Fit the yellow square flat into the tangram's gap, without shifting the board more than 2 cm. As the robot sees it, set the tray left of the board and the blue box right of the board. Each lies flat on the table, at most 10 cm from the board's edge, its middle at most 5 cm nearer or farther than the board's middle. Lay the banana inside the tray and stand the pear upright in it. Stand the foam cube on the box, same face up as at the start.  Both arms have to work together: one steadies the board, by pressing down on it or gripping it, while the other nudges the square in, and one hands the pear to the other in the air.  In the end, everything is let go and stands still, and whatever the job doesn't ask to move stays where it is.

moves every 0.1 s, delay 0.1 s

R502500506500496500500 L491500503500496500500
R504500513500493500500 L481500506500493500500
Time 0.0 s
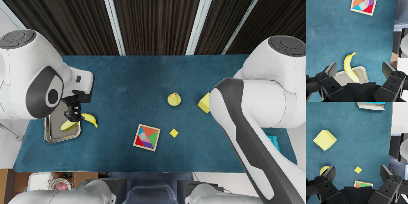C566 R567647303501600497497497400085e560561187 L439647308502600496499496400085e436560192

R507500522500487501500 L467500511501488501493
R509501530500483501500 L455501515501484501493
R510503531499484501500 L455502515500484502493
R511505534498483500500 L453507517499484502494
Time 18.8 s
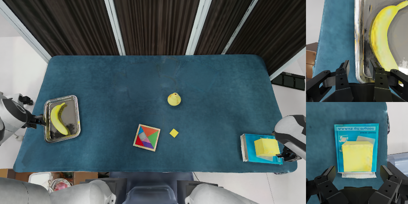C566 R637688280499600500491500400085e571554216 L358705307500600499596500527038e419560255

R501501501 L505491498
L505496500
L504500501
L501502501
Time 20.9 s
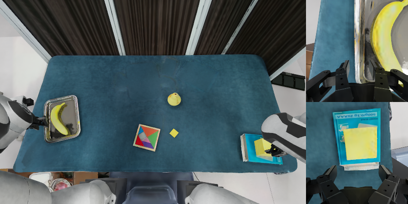C566 R627690284499600497484497401080e569553216 L358712307498600499596502527038e418563260

R446493503503509499500 L497517504
R459493501503506499500 L498509505503501498500
R458493501503507500492 L498507505503501498500
R456494501503508500492 L499507504503500498500
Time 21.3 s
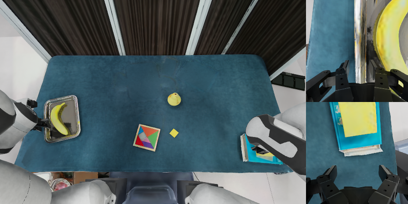C566 R614690287500600498478498403080e565554211 L358717307498600498596502527038e416566266

R450494503502509500493 L499509504503500498500
R459495501502507500500 L499508504502500498500
R456495502502507501500 L499506504
R454495501502508502500 L499504505
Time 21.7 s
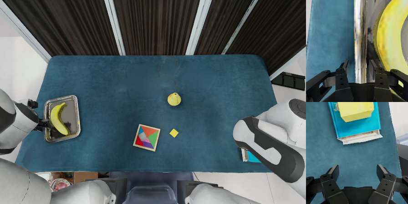C566 R603690289502600498472498404072e562554207 L358719307499600498596502527038e415567267

R449495502502510502500 L499502505502500498500
R459495500502508502500 L500502505503500498500
R458495500502508501492 L500502504503500498500
R456495500502509502492 L500502503
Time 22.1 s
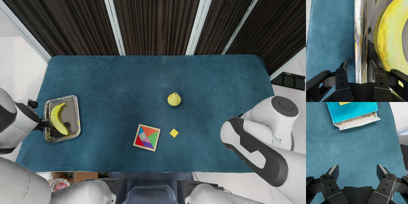C566 R592690291501600498465499406072e561555205 L358719307499600499596501527038e415567267

R450495501502510502493 L499501501
R461495499501507501500
R460496499501507501500
R458496499502508501500e507505482
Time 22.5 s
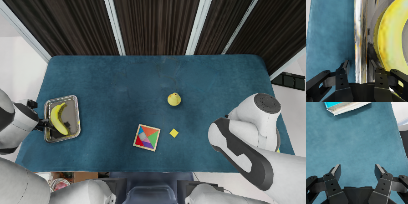C566 R580689294501600499459499409065e561555204 L358720308500600500596500527038e414567267

R452496500502510502500e507504483
R462496498502508502500
R461498498502508502492 L500500500500500500462
R461499499501509501492 L500500500500500500462
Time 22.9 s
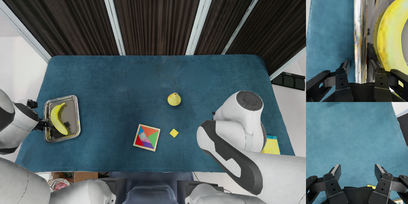C566 R569689295501600499454499411065e563555203 L358720308500600501596500527037e414567267

R455501501501510501493 L500500500500500500463
R451507503501510501500 L500500500500500500478
R451513505501510501500 L501501499499500500481
R453518507501510501500 L501501499499500500481
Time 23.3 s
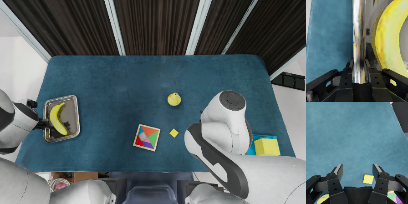C566 R556690296501600500447501415057e562555205 L358719308500600501596500527019e414567267

R456526507500509501493 L501501499499500500481
R458531508499509501493
R461534508498509502494
R472527506498507502500
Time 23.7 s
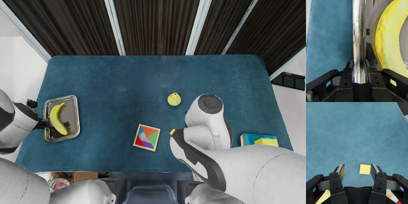C566 R543695298501600502441502419051e560553215 L358719308500600501596500527019e414567267

R477526506498506502500 L501497499
R482523506499506501500 L501494499
R484521505499506501500 L501492499
R486519504499505501500 L501491499
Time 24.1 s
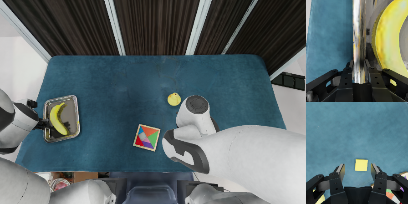C566 R536703299500600500438501422051e557553229 L358719308500600501596500526019e414567267

R489516504500504501500 L501489499
R493511504500503500500 L501489498
R495509503 L501488498
R496507503500503500500 L501486498
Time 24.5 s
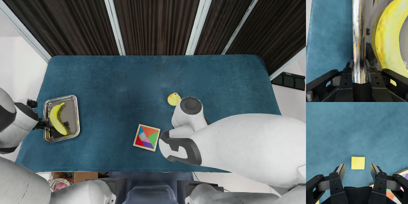C566 R532708300500600499436499424051e555554236 L357719308500600500597500526019e414567267

R497507504 L501485498
R497508504 L501483498
R497509504 L502482498
R498507503 L502482499
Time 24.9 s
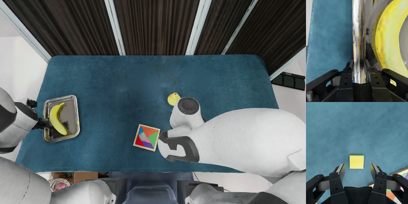C566 R531710300499600499435499424051e554555240 L357719308500600500597500526019e415567267

R499505502 L502484499
R501502502 L503485499
R502500503 L503486499
R502499503 L503486499
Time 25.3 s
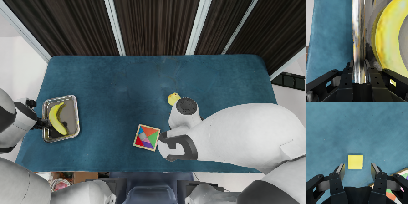C566 R530711300499600499434499424051e554556242 L357718308500600500597500526018e415566266

R502499503 L503487499
R503499502 L503490499
R503500501 L503494498
R503500501 L503498497
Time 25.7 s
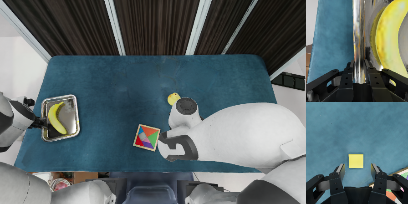C566 R530711301499600499434499425051e554556243 L357714308500600500596500527017e416565264

L503501498
L502503498
L501503499
L500503500
